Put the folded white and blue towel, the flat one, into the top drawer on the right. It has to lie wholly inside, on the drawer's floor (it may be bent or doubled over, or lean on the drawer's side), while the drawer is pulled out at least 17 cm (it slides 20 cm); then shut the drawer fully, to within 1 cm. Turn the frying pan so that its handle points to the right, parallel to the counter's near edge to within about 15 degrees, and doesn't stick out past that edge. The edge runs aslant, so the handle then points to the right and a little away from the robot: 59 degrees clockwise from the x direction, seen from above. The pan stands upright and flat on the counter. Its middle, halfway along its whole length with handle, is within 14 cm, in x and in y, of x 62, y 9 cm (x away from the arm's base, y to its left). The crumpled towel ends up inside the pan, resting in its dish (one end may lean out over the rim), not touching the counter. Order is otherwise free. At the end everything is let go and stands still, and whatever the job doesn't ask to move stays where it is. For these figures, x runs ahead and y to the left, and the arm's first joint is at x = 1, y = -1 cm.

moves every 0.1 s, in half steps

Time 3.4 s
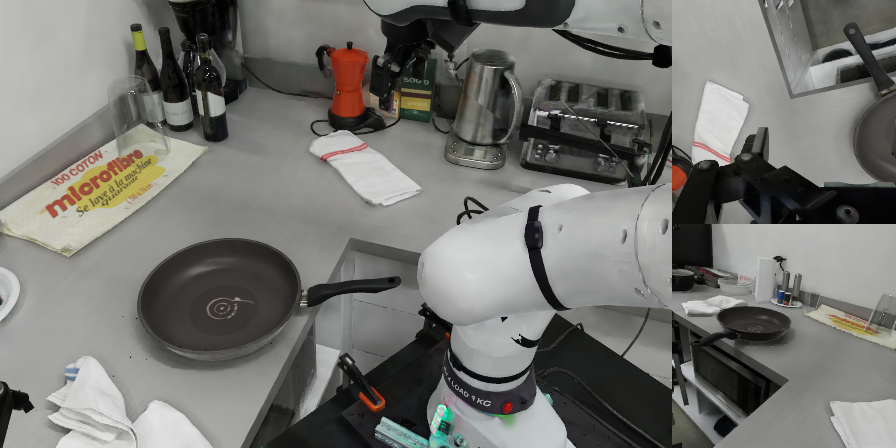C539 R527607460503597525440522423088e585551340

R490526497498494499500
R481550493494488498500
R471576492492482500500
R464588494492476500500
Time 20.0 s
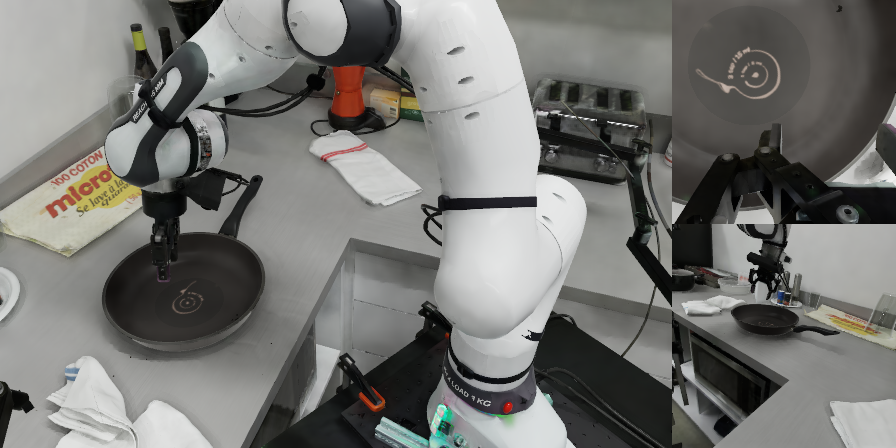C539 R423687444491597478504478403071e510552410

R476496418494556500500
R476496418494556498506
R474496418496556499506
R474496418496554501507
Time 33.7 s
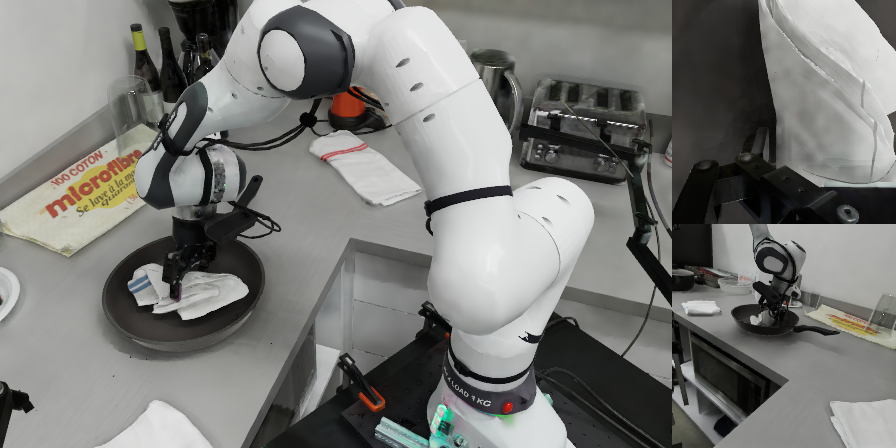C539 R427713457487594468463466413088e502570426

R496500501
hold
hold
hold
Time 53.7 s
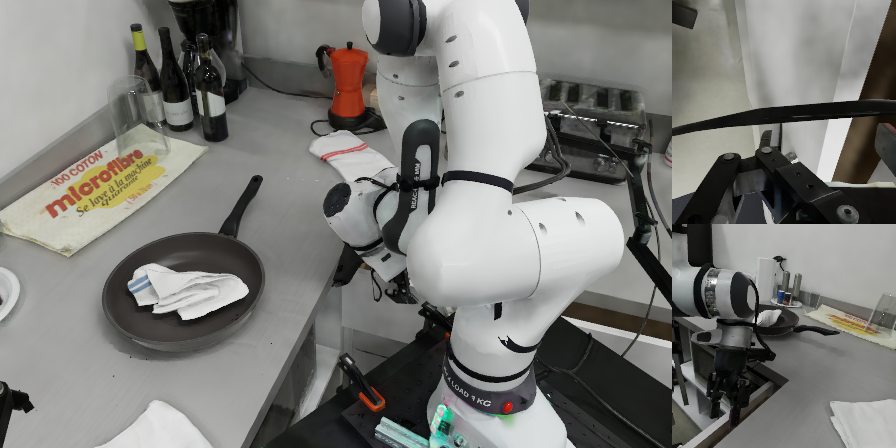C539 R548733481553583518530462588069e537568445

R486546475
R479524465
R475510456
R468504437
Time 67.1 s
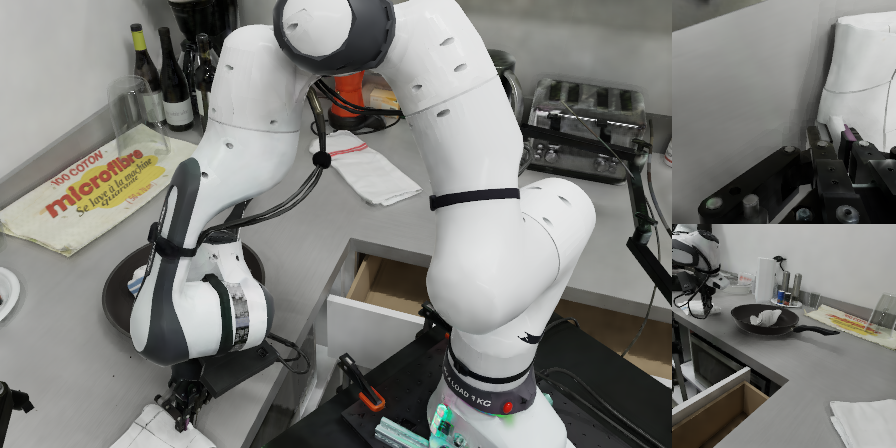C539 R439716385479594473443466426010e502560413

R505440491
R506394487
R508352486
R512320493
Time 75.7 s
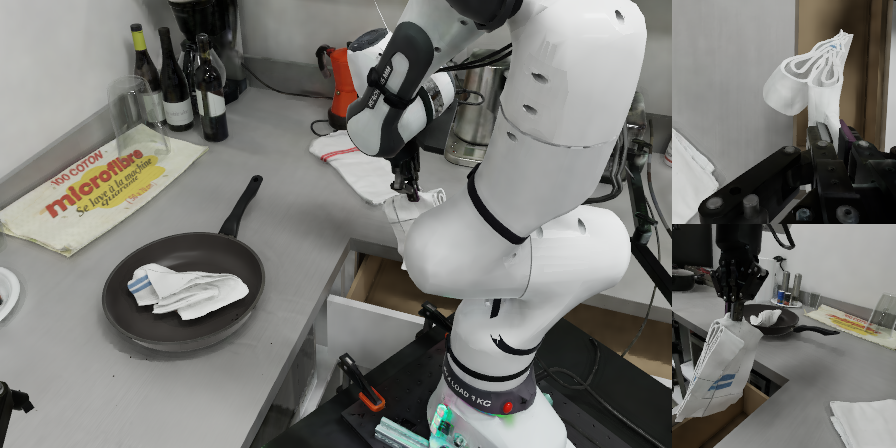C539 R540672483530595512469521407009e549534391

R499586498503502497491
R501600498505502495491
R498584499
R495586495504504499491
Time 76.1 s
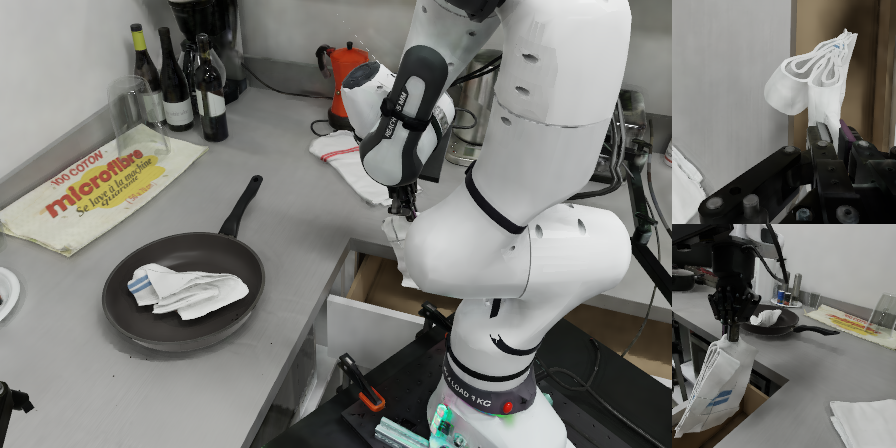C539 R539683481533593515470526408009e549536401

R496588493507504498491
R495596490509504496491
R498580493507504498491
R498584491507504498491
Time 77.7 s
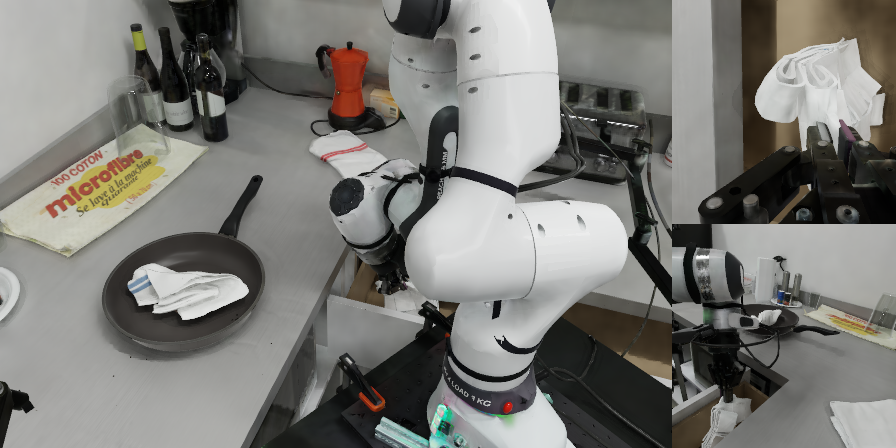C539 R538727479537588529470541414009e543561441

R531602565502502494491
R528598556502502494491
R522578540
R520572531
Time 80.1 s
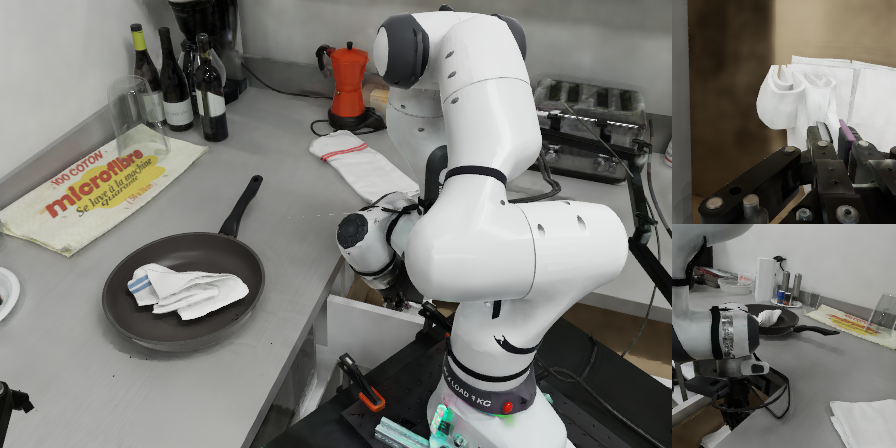C539 R543752489539587529470542414009e542585456

R499496502
R500496500
R500496500
R498496499
R500496500
R500496500
R498496499
R500496500
R500496500500500500516
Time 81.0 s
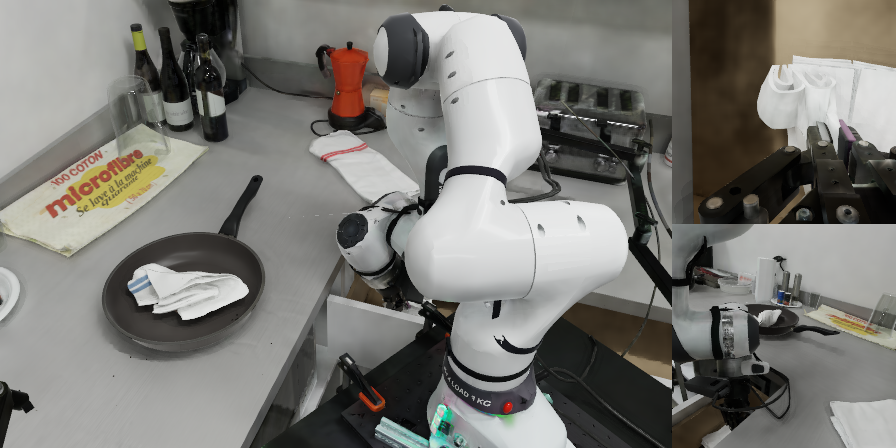C539 R543752489539587529470542414009e542585455

R500496500500500500516
R498496499500500500515
R500496500500500500507
R498496499
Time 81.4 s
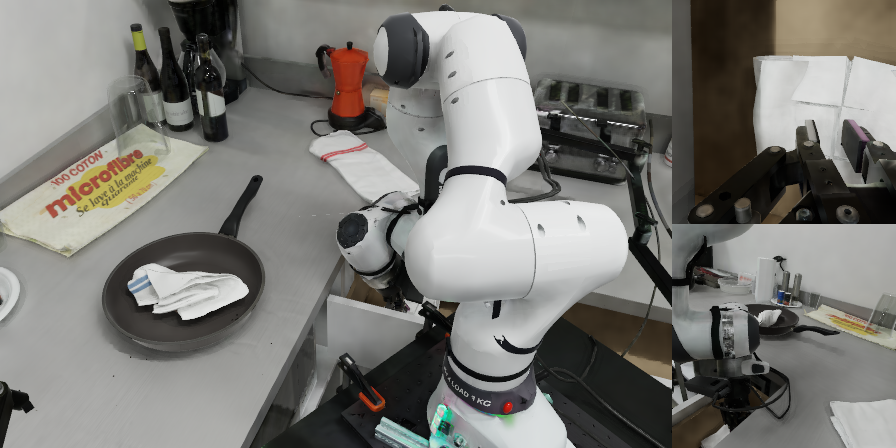C539 R543752490539587529470542414024e542585455

hold
hold
R499498496
R499498496
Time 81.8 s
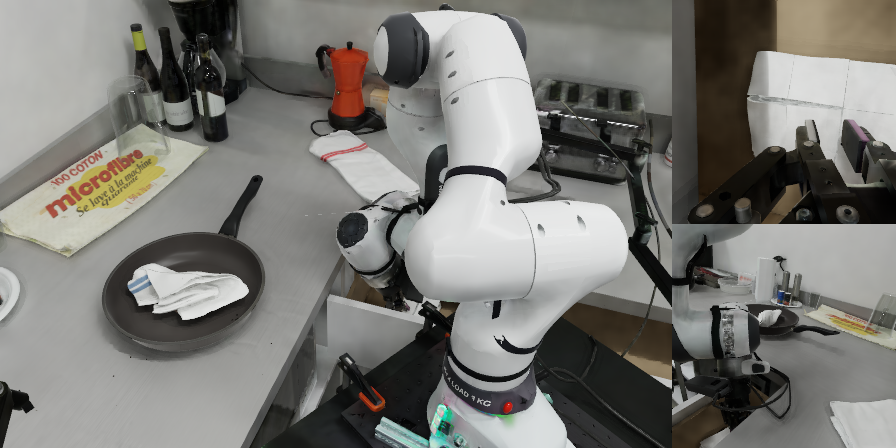C539 R543752490539587529470542414024e542585455

hold
hold
R494468498
R490438499
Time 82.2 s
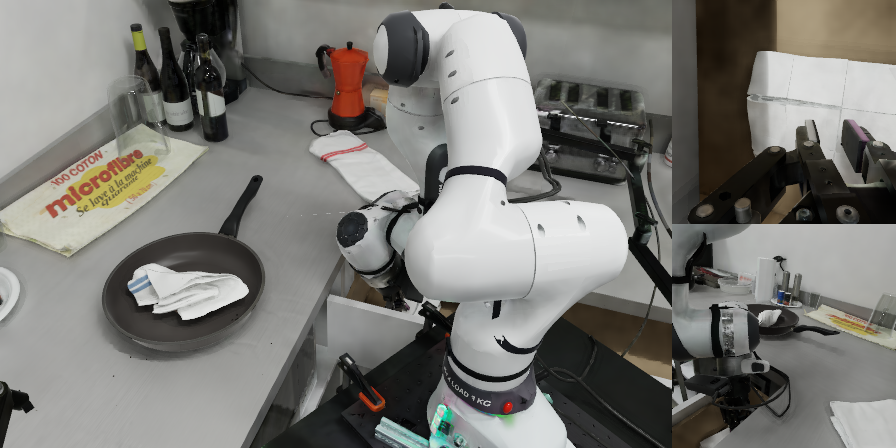C539 R542750490539587530470542414024e542583454

R474398490
R462366481
R442358456
R430360438
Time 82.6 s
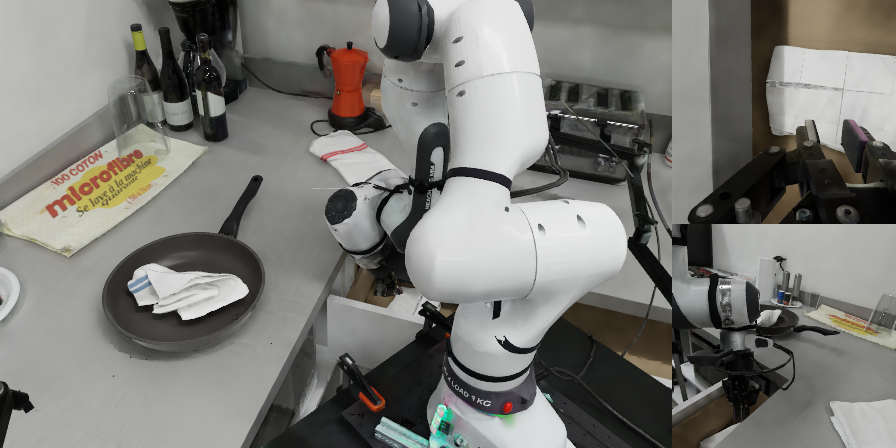C539 R536734488539587530470543415024e540570447

R438384434
R452406443
R477440462
R497466482
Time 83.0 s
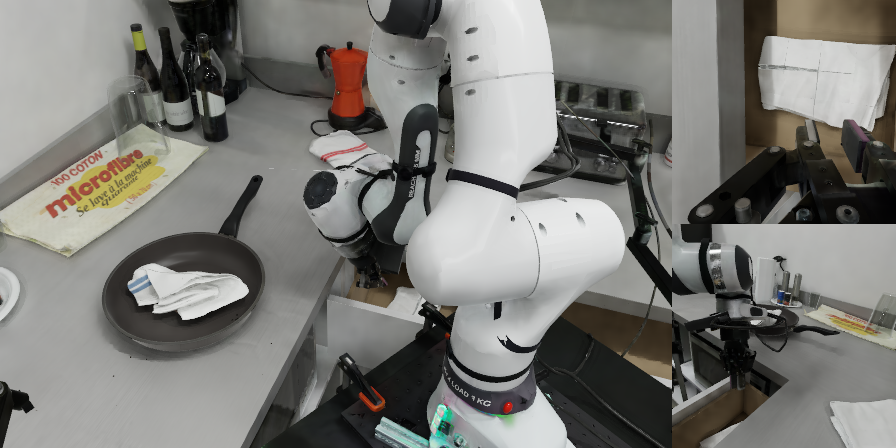C539 R527721479538588530470542414024e538558437

R505486495
R508496502
R505500504
R505500505
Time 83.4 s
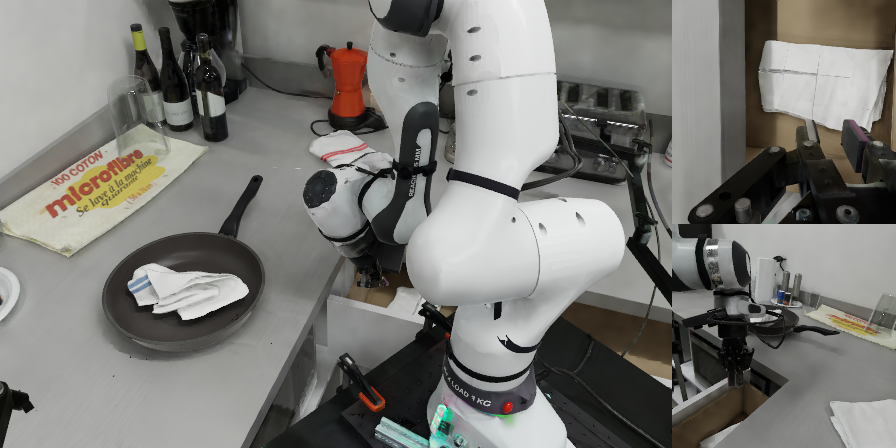C539 R528720478539587530470542414024e538557435

R502500507
R500500506
R500500506
R498500506
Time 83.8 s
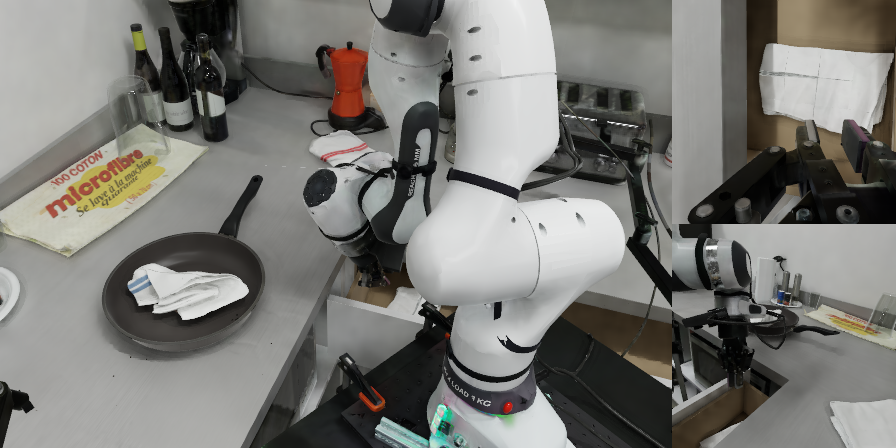C539 R529720479539587529470542414024e538557435

R496500505
R497502503
hold
hold
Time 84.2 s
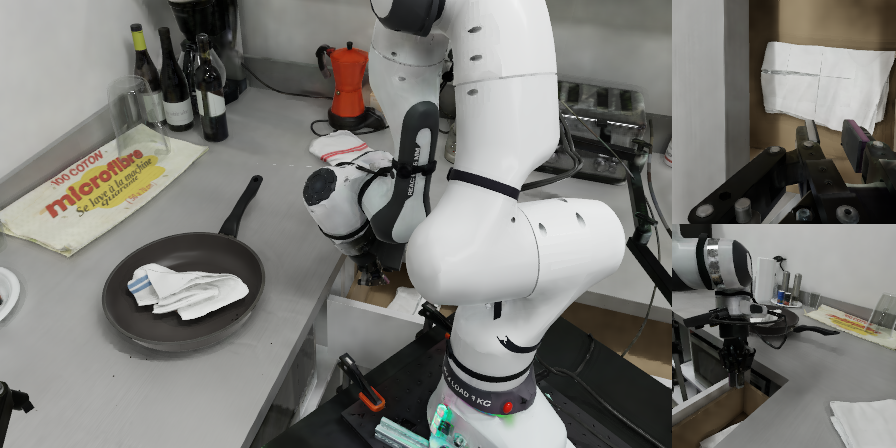C539 R528720479539587529470542414024e538557436

hold
hold
R490504470494500500513
R482506441489500501513
R474508416484500504530
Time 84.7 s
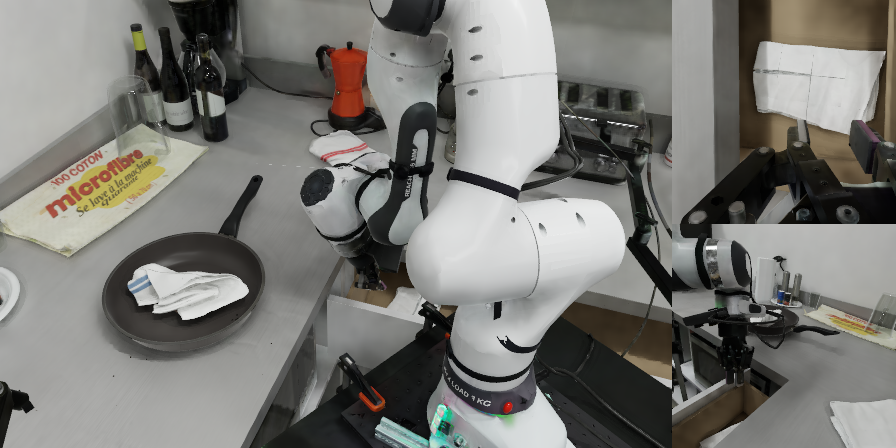C539 R526720476539588527470540413037e538557435

R472508401484500504521
R471506398482500505519
R478500423488500505512
R476500424488500507525
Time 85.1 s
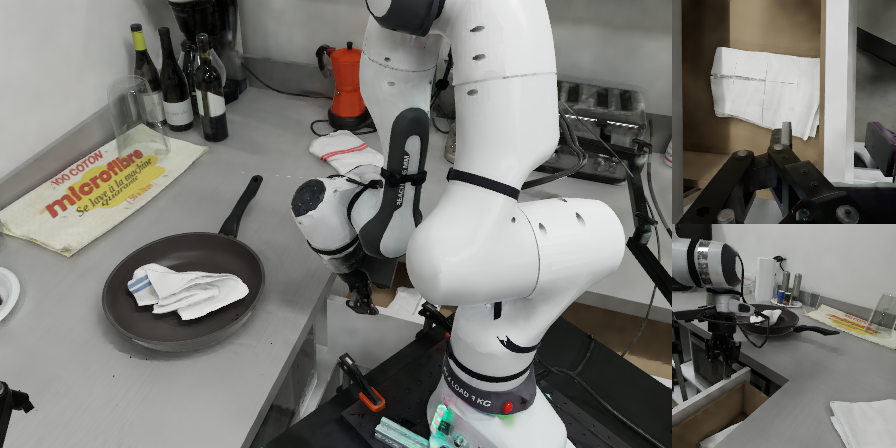C539 R523723463538590520470532410058e537557435

R473500420488500507521
R468500408485500508519
R475498426488500507510
R477518435490500507511
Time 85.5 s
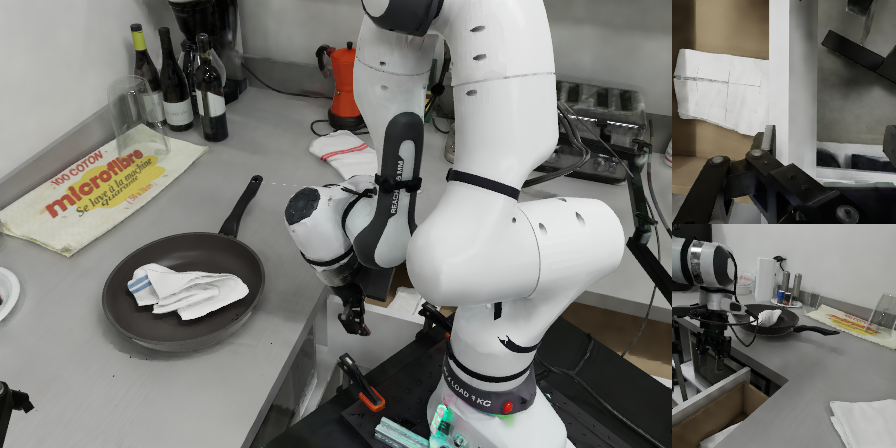C539 R520724452537592514469526409080e535557435

R479540442490500507510
R480550446490502507507
R484574462492502506500
R488594482496502505500
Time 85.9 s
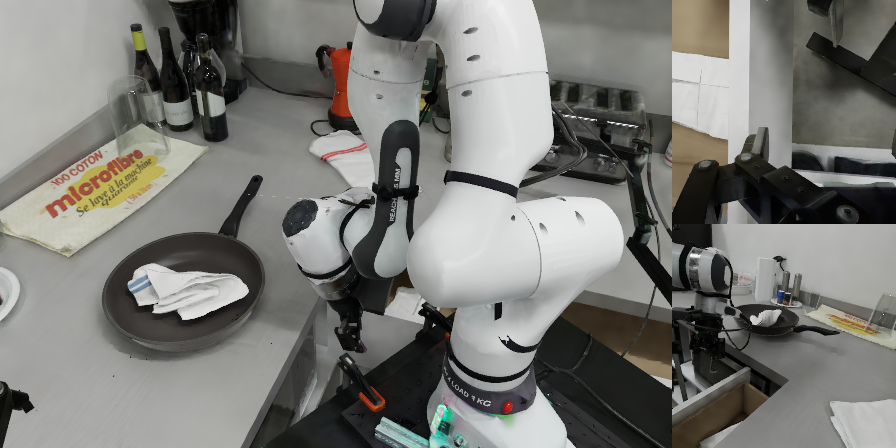C539 R518729445536593510469522407088e533561437

R490586497498502506500
R496578507498502506500
R498564514500502506500
R500546521502502507500
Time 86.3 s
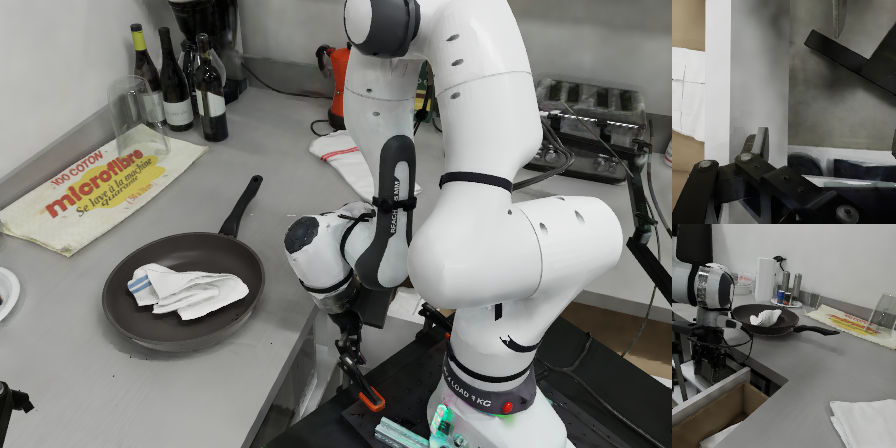C539 R519738447536593510469522407088e531569444

R503532526503502505500
R504522528505502505500
R504516528505500505500
R513514548507500504500
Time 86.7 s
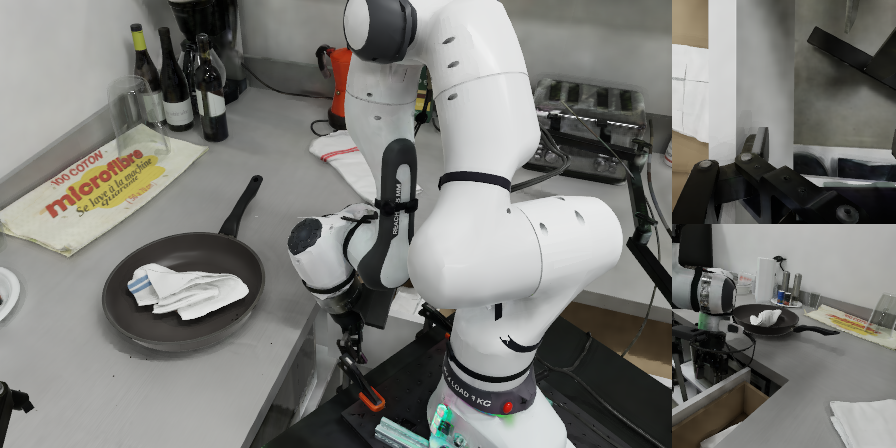C539 R519740449536593510469522408088e531571445

R521514566509500505500
R530516592513500504500
R536518608513500504500
R531518594512500503500
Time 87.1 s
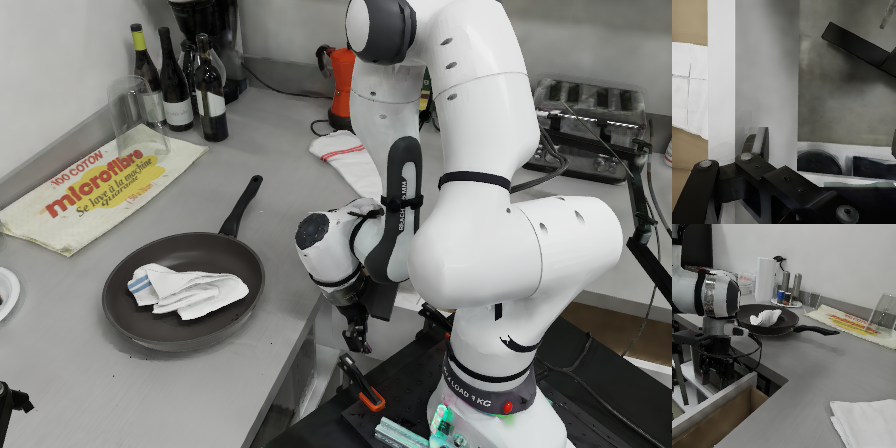C539 R522741458536592514469526409088e532572446

R535522595514500502500
R538526592514498502500
R532524571512498503500
R537536569514500502500
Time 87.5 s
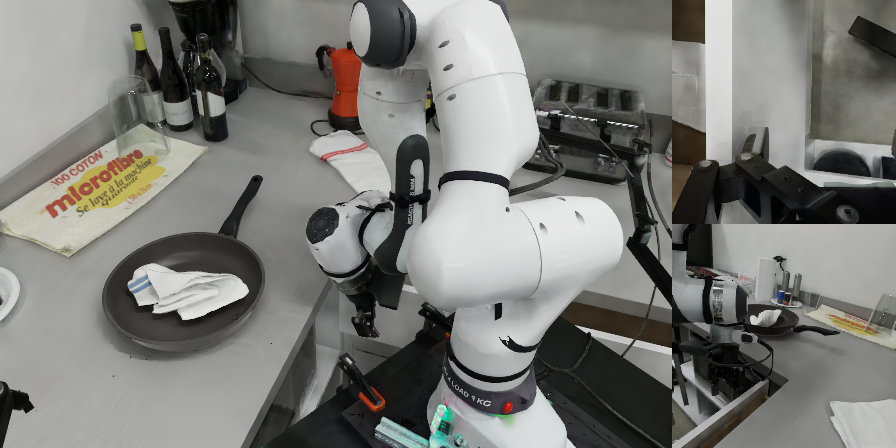C539 R527742470536591520470532410088e533574448

R542546570519500499500
R538544557516502501500
R545552563520502497500
R549556570522500496500
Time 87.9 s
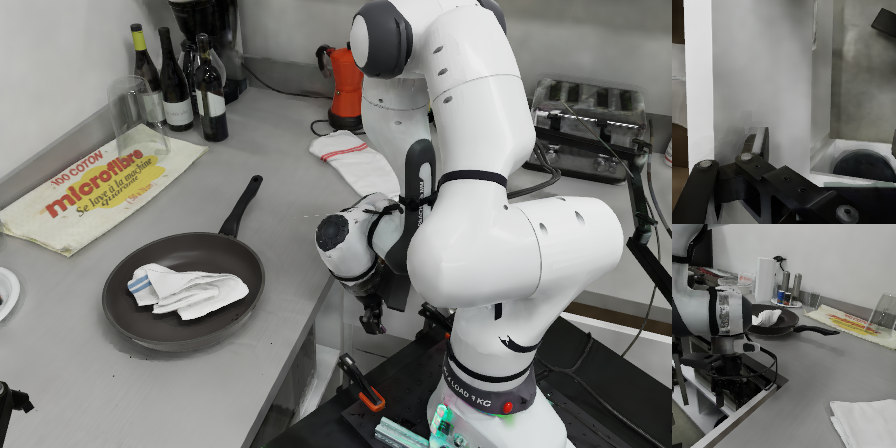C539 R531747477536589527470539413088e533579451

R543548562520500495500
R550552566520500495500
R554554567518500495500
R548550557516500496500
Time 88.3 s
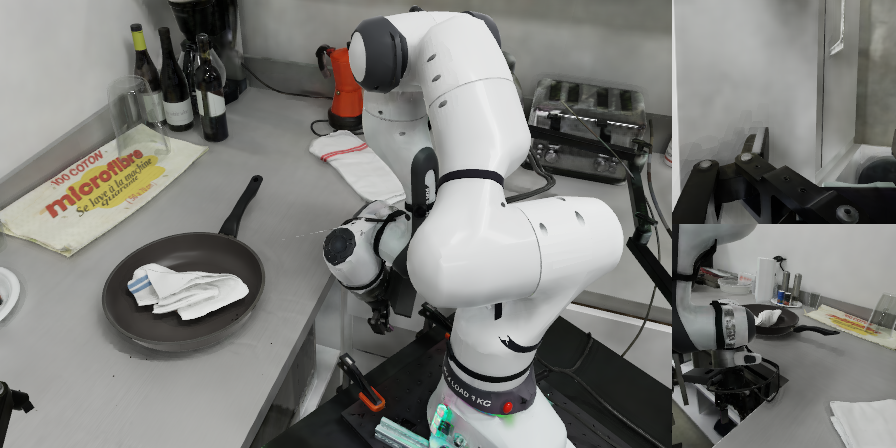C539 R537753484538586534471546416088e533585454

R549548555513500498500
R544546550513500498500
R538538540511500499500
R535534537511500499500
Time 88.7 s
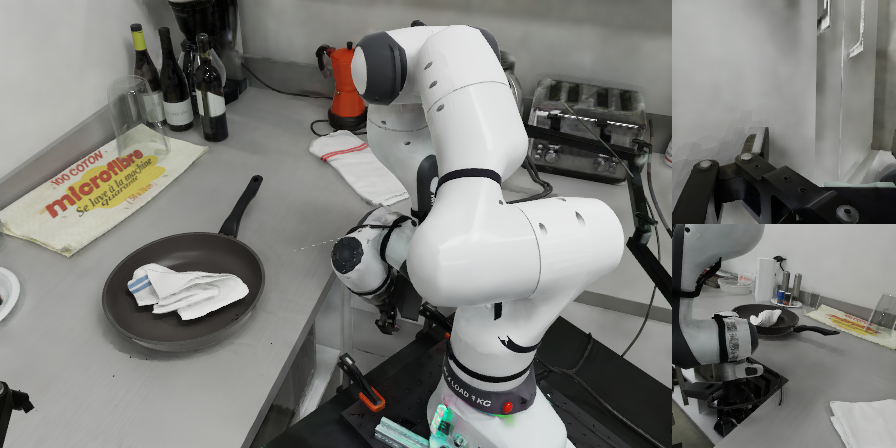C539 R541758489540584538472550418088e534591456

R531530532509498498500
R529526529509498498500
R524520524507498498500
R524520524507500498500
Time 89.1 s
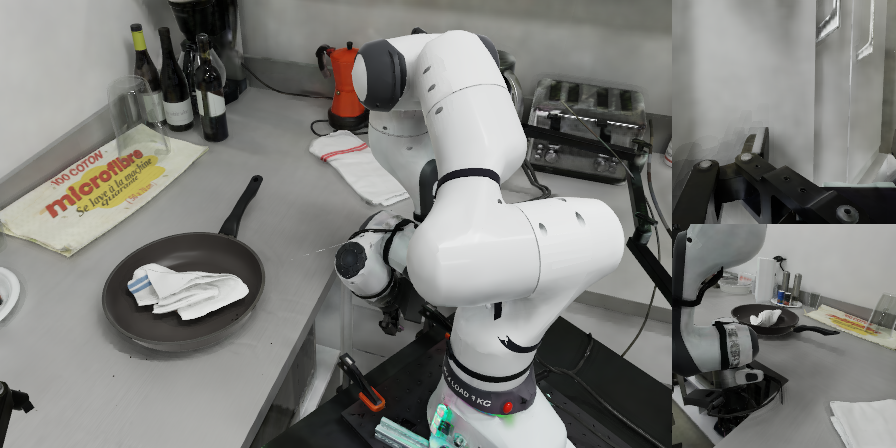C539 R543760491540583540472552419088e535594457

R524518524506500500500
R526520526506498500500
R528520527509498498500
R526518524507498498500
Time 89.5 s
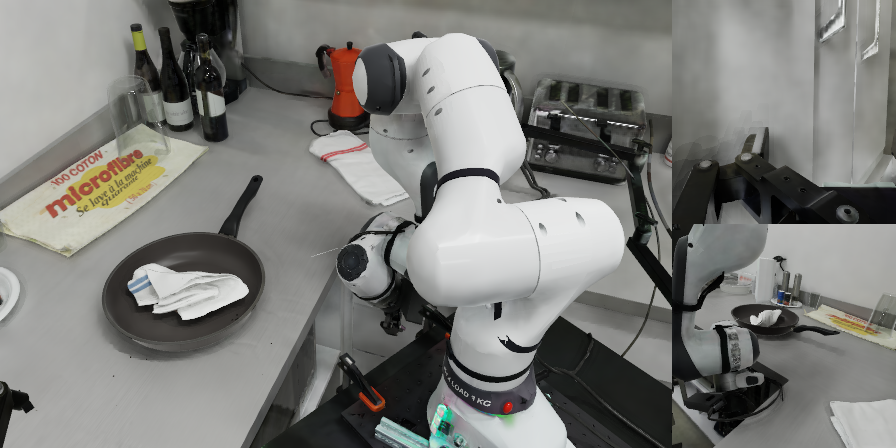C539 R544762493541582541472553420088e535596457

R523516521506498500500
R520512516
R517510513
R517508513
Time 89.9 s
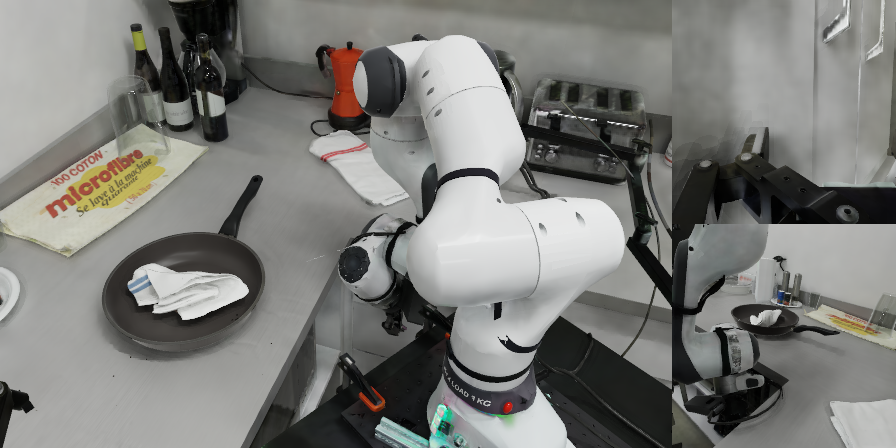C539 R545762494541581542473554421088e535597458

R515508513
R516506511
R512504510
R507502506
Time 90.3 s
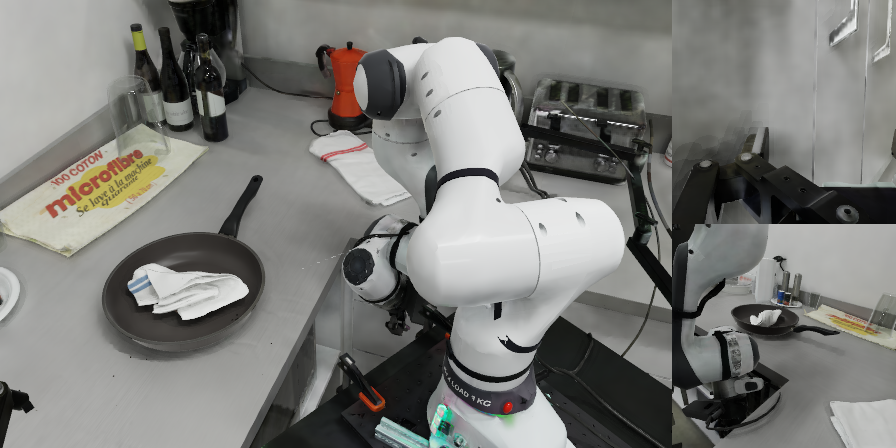C539 R547763495540581543473555421088e535598458

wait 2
R497498503
R497498503
R497498503
R497498503
R497498503
R497498503
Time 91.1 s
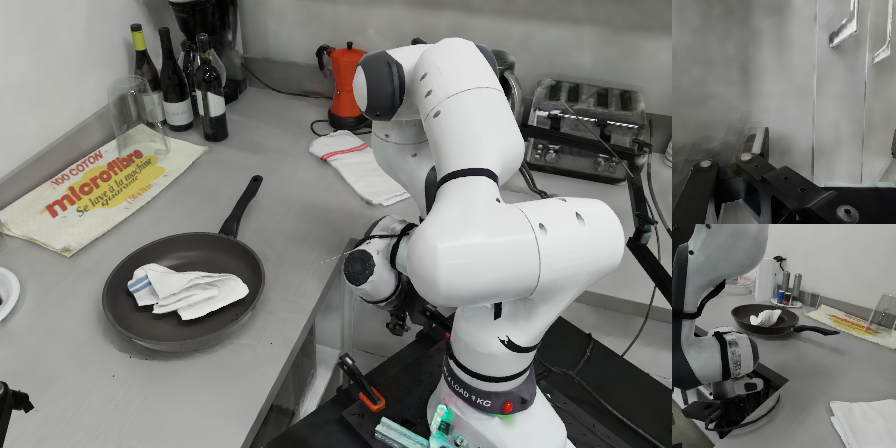C539 R547764495540581543473556421088e535597458

R497498503
R497498503
R482478484496500501500
R466456465493500502500
R447422439486500504500
R434390410482500505500
R442358404478500504500
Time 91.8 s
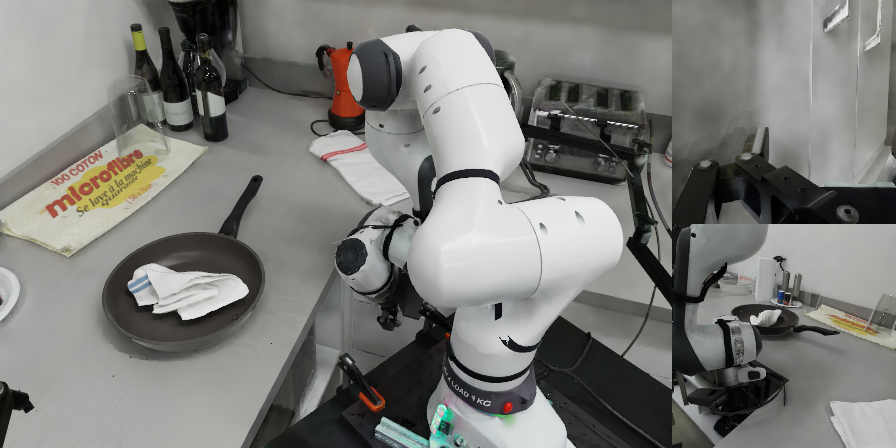C539 R540756493538583541471552420088e533591455

R463380417483500501500
R480366424483500501500
R491356429481500501500
R493340429479500502500
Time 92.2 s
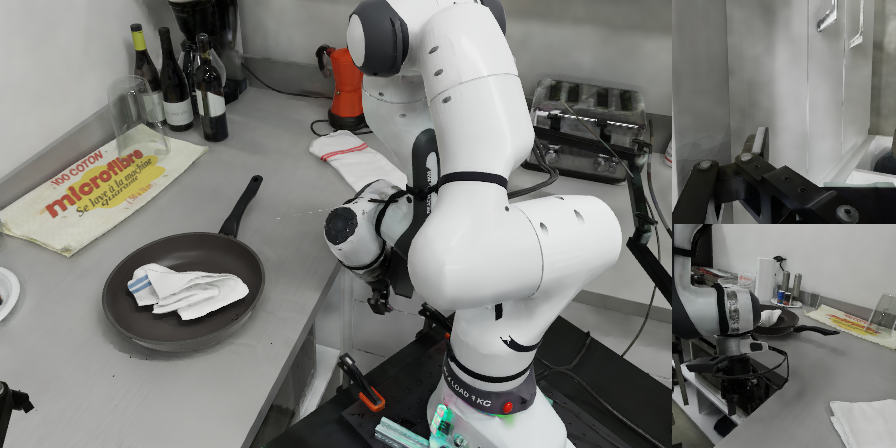C539 R535739489537586536470547417088e533574447

R499372439483500501500
R502366440483498501500
R504364437483498501500
R504374435481498501500
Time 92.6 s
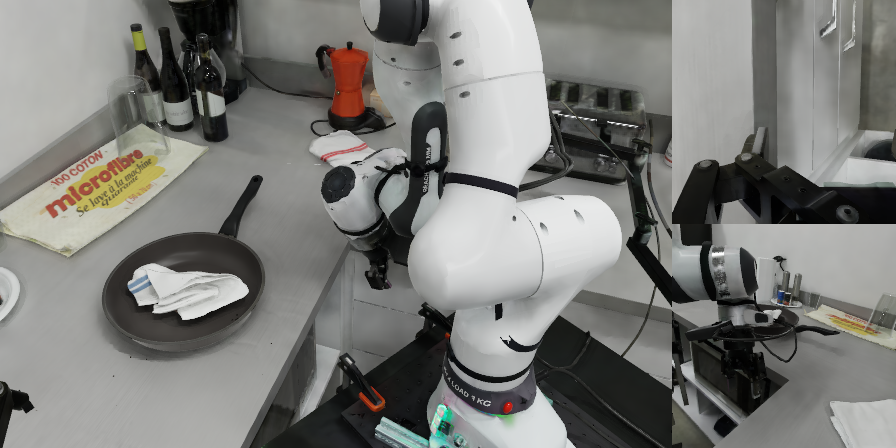C539 R533720487536588532469543415088e536559437

R505382439485498502500
R509420440487498502500
R510454443489498501500
R512482445489498501500
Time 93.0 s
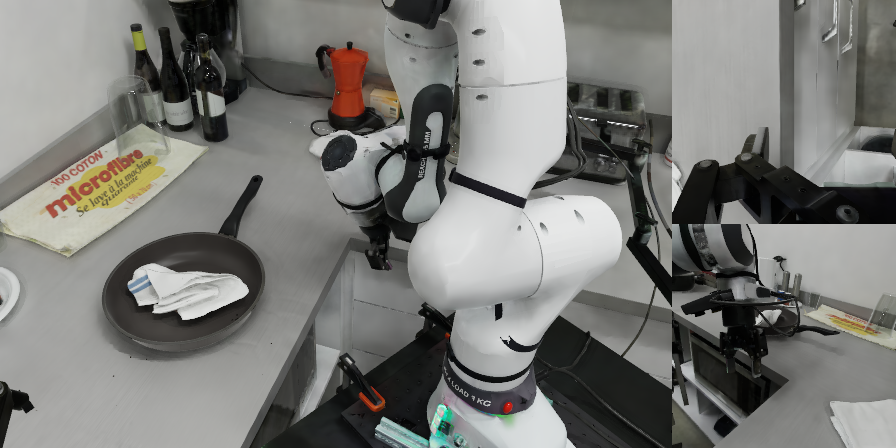C539 R533708486535589530469541414088e540549427

R509498448490500499500
R507502452490500499500
R506502456490500499500
R504498464492498500500
